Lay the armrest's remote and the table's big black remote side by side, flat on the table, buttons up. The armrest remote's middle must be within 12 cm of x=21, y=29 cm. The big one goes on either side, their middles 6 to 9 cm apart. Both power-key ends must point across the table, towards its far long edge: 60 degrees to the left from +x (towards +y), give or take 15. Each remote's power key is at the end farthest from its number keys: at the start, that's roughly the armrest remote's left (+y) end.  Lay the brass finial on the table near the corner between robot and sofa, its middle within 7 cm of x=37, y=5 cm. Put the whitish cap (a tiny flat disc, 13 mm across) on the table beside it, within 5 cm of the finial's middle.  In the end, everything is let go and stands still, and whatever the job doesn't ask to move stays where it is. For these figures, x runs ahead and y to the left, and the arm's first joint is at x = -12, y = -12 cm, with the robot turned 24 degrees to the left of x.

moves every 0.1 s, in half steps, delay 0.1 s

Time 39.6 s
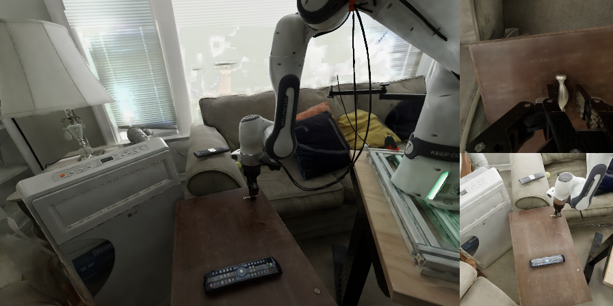C525 R514631411500600500512500401021e565468400

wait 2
R500486500
R500470500
R501438498
R502408497
R506370495500498497500
R509340494498496496500
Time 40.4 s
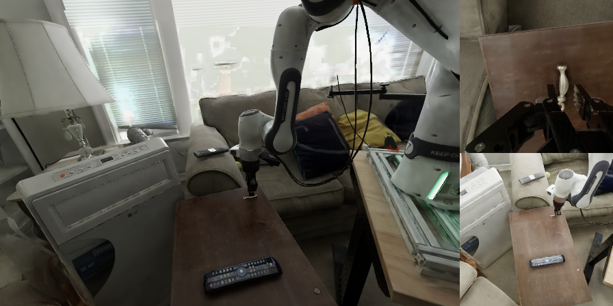C525 R513627412498600501512501401021e567465399

R506322505498492496500
R506314512496488495500
R493320532496486495500
R480332547495486496500
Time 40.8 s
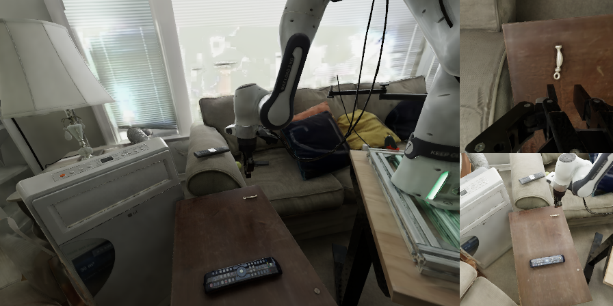C525 R510601414499600502515502401021e580447396

R455362574497484498540
R432390592496484499540
R409430609494484498540
R392462619491484498540
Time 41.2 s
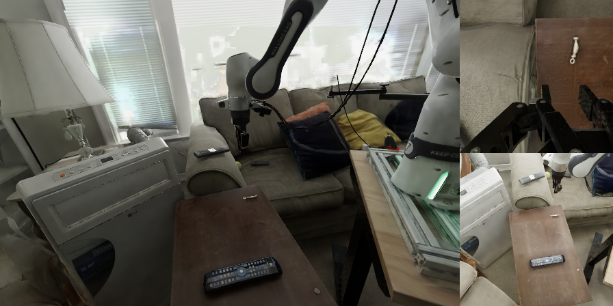C525 R506581424500600504521504402032e589438392

R380490625488486499540
R369512630486486502534
R368530631486486502525
R367542633486486502516e411662573
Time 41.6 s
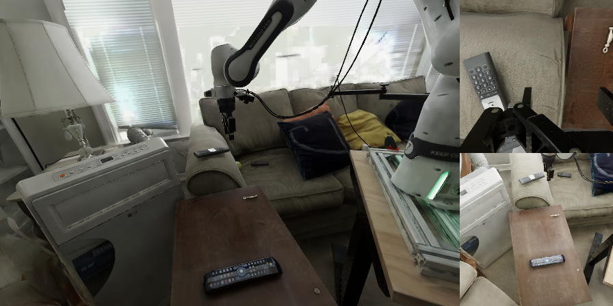C525 R492572444501600505528505404071e584446399

R378550621489488502508
R387554605490490500500
R407554578490492500500
R424550558489496502500
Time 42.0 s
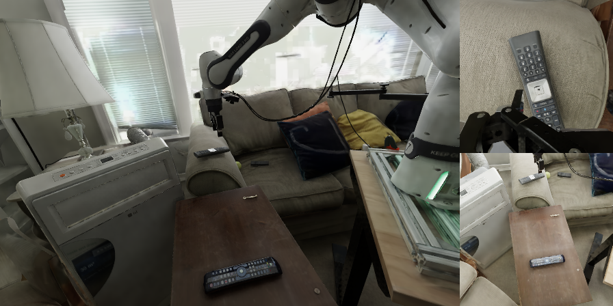C525 R478575462501600504533503406083e575463406

R448540536490498503500
R466530522490498503500
R480520510492498501500
R488514503492498501500
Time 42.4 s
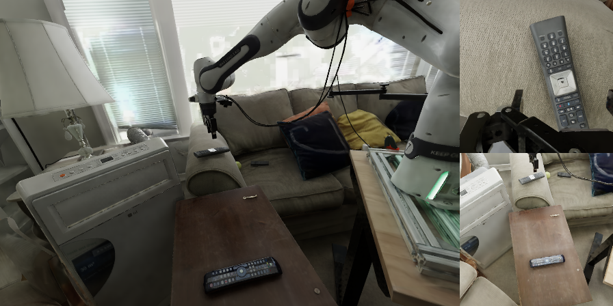C525 R471579468501600503534503406083e569475408

R491510498492498501500
R492512497492498501500
R496512499494498501500
R496510502
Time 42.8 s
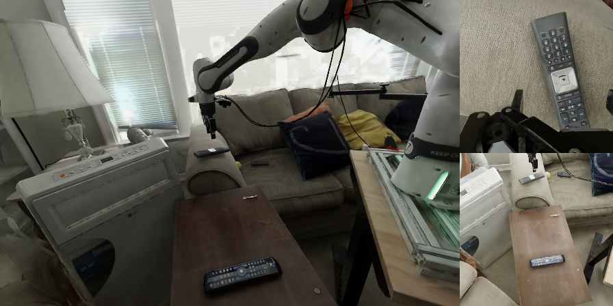C525 R470580468500600501534501406083e568478408

R499506502
hold
hold
R501496498
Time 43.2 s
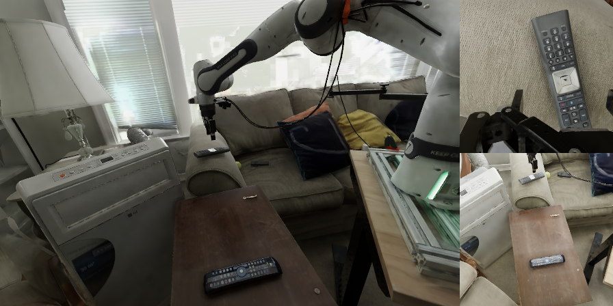C525 R470581468500600500535500406083e568480409

R501496498
R504498498
R504498498
R503498500
R504498498
R504498498
R504498498
R504498498
R504498498
R504498498
R504498498
R503498500
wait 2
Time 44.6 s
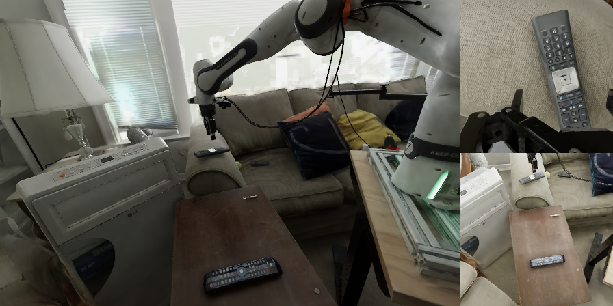C525 R470581468500600500535500406083e568480409

hold
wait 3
R501510496498496503500
R502520491498490506500
R501534488496478509500
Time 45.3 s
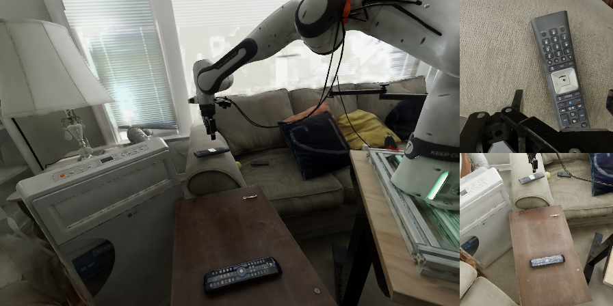C525 R470581468501600500535500406083e568479408

R501542486494468515500
R498544486491464518500
R492544487490464520500
R488544489492472517500
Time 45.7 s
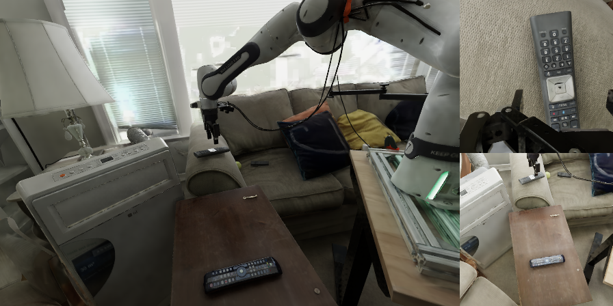C525 R472587466497600498547499412083e570479410

R483544490494478515500
R479544492494484511500
R476540492494490511500
R474536498497494510500
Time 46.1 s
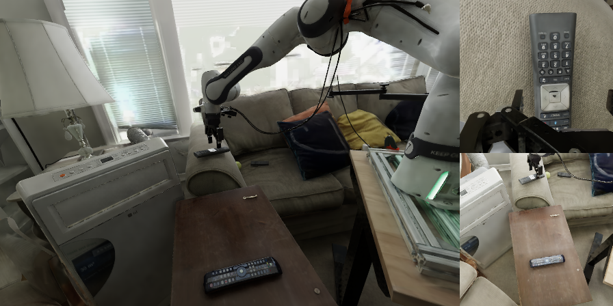C525 R473592464495600495555498417083e571480412

R473532503497496510500
R474530505498496509500
R474528505498496509500
R472528507500496510500
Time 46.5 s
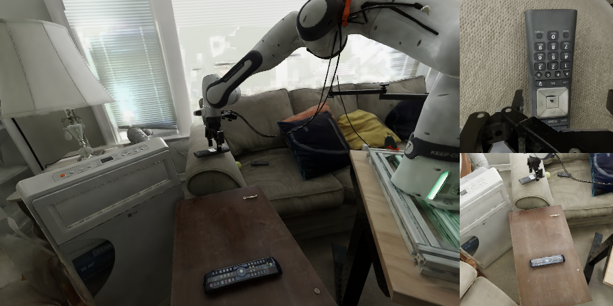C525 R473596463495600494556498417083e571482413

R471524509500498510500
R473520510500498510500
R473514510500498507500
R474512511500498507500
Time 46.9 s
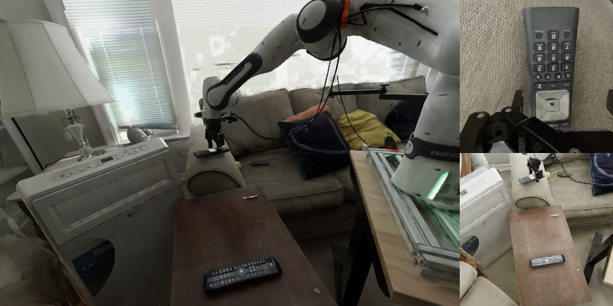C525 R473598462494600493556498417083e571483413

R474510511500498507500
R474510511500498507500
R477510511500498507500
R483506510
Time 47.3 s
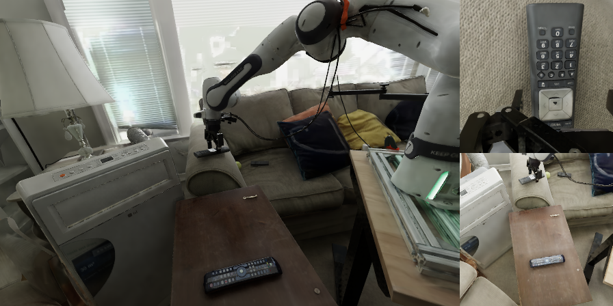C525 R471599463493599493556498417083e571484413

R488502509
R495498506
R499496504
R503496502
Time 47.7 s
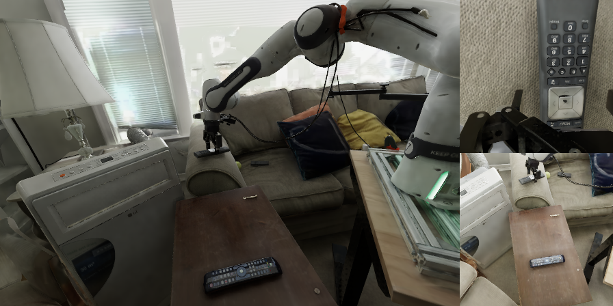C525 R469600464490599493557499418083e570487413

R504498501
R506498499
R504500498
R505500496
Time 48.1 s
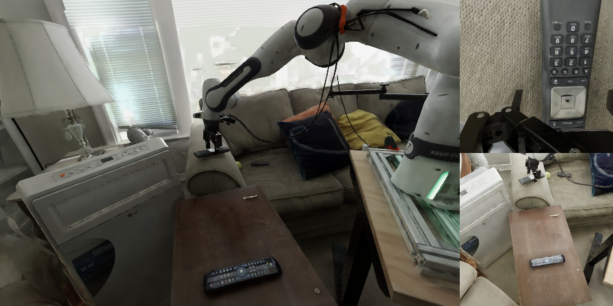C525 R469599464490599493557500418083e570487413

R504500495
R504500495501500498460
R504500495501500498460
R502500497501500498460
R502498497500500500460
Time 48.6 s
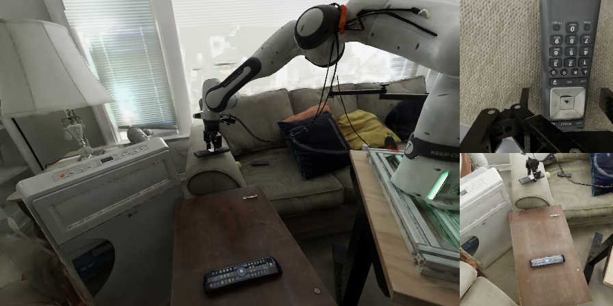C525 R469600464490599493557500418067e570487413

R503496500500500500460
R503496500500500500460
R503496500500500500460
R503496500500500500460
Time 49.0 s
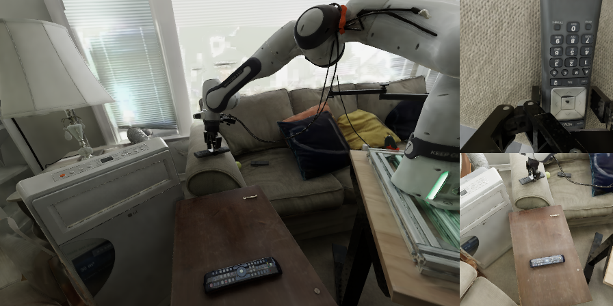C525 R469600464490599493557500418052e570487413

R503496500500500500460
R503496500
R502496501
R502496501
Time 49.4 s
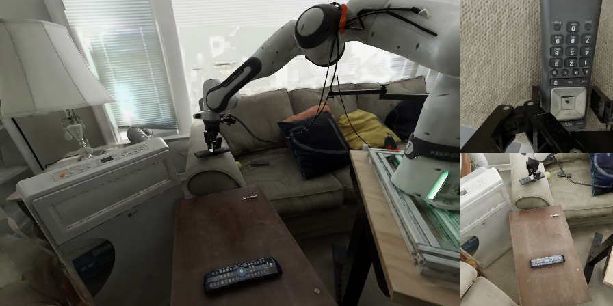C525 R469600464490599493557500418052e571487413

R499496502
R499496502
hold
hold
